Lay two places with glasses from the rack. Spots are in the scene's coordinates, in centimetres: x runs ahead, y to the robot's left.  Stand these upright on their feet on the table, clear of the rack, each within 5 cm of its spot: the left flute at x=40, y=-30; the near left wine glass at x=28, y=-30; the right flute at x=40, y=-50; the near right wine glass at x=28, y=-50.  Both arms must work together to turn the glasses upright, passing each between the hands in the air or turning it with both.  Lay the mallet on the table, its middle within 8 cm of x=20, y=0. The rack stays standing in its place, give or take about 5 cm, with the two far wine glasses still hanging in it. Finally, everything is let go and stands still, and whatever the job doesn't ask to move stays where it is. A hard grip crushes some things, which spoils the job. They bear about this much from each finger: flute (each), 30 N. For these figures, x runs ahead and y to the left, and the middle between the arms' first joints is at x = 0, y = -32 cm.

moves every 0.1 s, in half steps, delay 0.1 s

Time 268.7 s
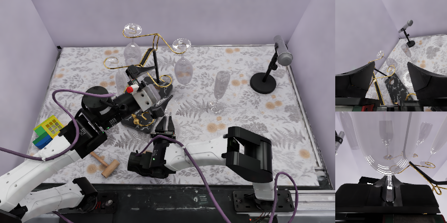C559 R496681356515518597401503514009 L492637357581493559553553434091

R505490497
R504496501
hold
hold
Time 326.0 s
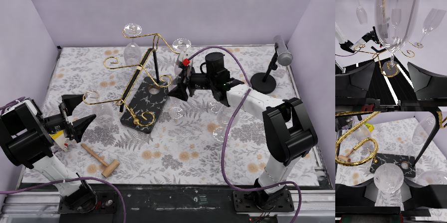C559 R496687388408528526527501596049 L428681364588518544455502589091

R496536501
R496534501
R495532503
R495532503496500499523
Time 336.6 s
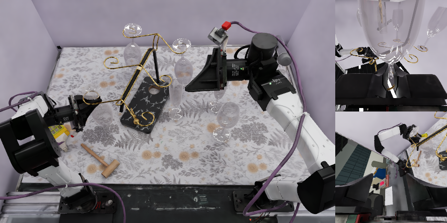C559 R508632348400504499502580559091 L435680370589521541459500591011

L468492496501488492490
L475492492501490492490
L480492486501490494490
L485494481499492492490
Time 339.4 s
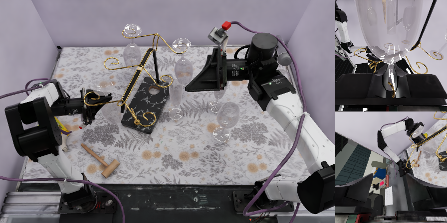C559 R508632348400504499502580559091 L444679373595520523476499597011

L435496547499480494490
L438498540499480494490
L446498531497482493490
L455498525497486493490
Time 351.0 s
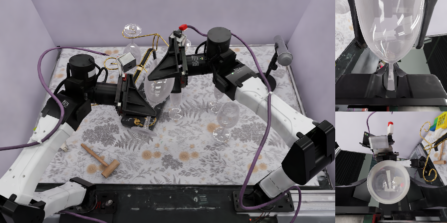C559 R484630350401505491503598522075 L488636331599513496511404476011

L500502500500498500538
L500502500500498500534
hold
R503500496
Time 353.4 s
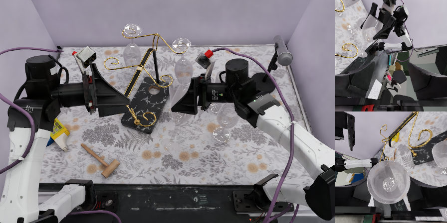C559 R502664352408529525538560570075 L470631334596517523524408468091

R494590523558512472490 L495498503
R495584530560512472490 L497498504
R494578533562514472490
R494572535562514472490
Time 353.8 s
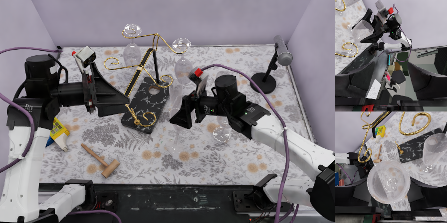C559 R500679354414537536549536579075 L470631335596518523524408470091

R495548530548512482490
R497544530544510483490
R497542530539510485490
R496548524535508484490
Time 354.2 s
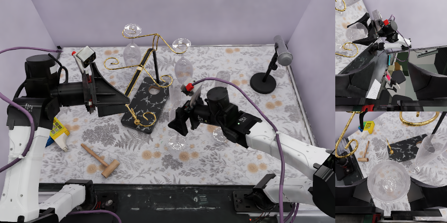C559 R500685357420537546554515583075 L470631335596518523524408470091

R495542515527506486490
R495532515519506493490
R493522517516504499490
R489522514512502500490
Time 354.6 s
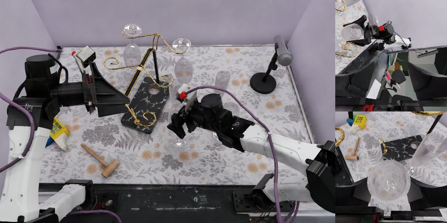C559 R499690358423538551557504582075 L470631335596518523524408470091

R488526508508500499490
R487526504506500501490
R487522504506500501490
R489522502506500501490
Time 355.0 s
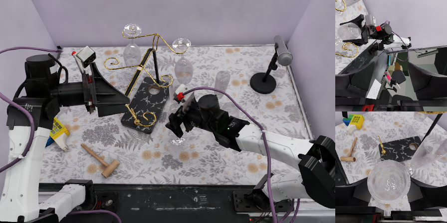C559 R497693360424538553557502582075 L470631335596518523524408470091

R492518501
R496514497
R498512498
R499512496
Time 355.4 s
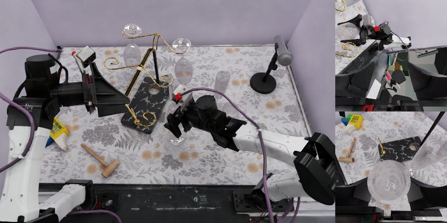C559 R496693361424537553558502582075 L470631335596518523524408470091

R499512496
R501514496
R501514496
R498508498
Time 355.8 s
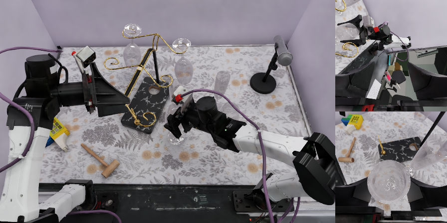C559 R496695361424537553558501582075 L470631335596518523524408470091

hold
R498496500
hold
hold
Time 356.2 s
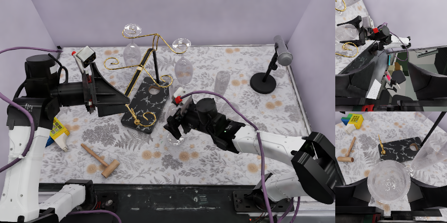C559 R496695361423536553557500582075 L470631335596518523524408470091

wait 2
R502504500
R502508500
R500512502
R499516504
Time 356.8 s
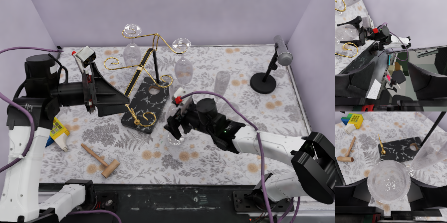C559 R496696360424536553557500582075 L470631335596518523524408469091

R497520506
R497520506
R497514504
R499504504
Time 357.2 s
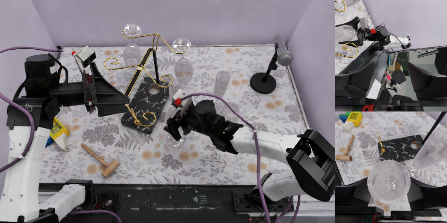C559 R496698361424536553557500582075 L470631335596518523524408469091

R502504502500500500517
R502504502500500500517
R502504502498500500516
R502508500
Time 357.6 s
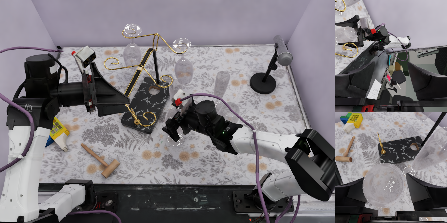C559 R495697361423534554557500582091 L470631335596518523524408469091

R504512501
R502512498
R502510498
R501508496
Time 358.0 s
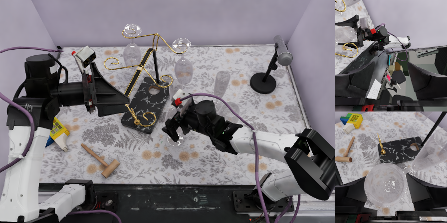C559 R495698361423535554557500582091 L470631335596518523524408469091

R502506498
R521486483
R540466470
R558444457
R565426455
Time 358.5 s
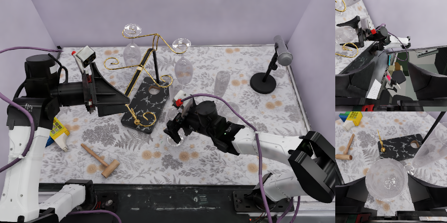C559 R499695358424536554558500582091 L470631335596518523524408469091

R562418448504504499500
R559426439506508491500
R535416476508512499500
R513394519514514511500
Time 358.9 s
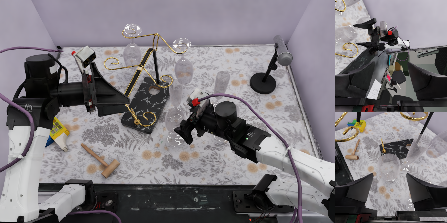C559 R507682350424532556559498581091 L470631335596518523524408469091

R501382575518518524500
R498382603521520528500
R500410581518514525500
R492422543517506521500
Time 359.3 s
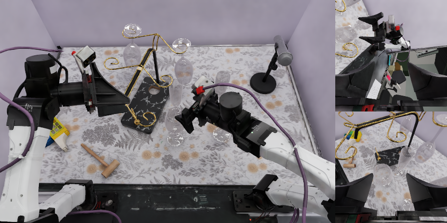C559 R509672363429524566568497573091 L470631335596518523524408469091

R486434510513498519500
R486440500511496516500
R486444498510496514500
R488448498508496514500
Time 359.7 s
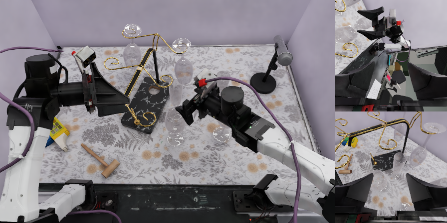C559 R509670365429521567568497573091 L470631335596518523524408469091

R488454498508496512500
R492466497505498509500
R497484495
R499496496
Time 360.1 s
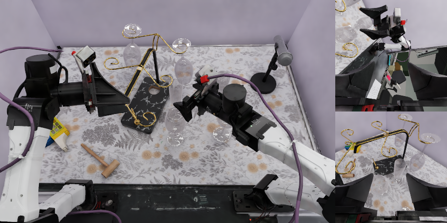C559 R507663365427515567568498574091 L470631335596518523524408469091

R500500498
hold
R502504502
R502504502
R502504502
R502504502
R502504502
R502504500
R502504500
R502504500
R502504500
R502504500
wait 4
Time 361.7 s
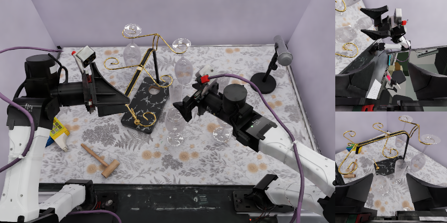C559 R507663364427514567567499574091 L470631335596518523524408469091

hold
hold
hold
hold
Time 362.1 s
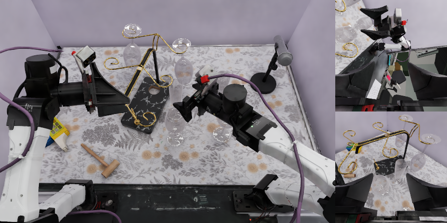C559 R507663364427515567567499574091 L470631335596518523524408469091

done
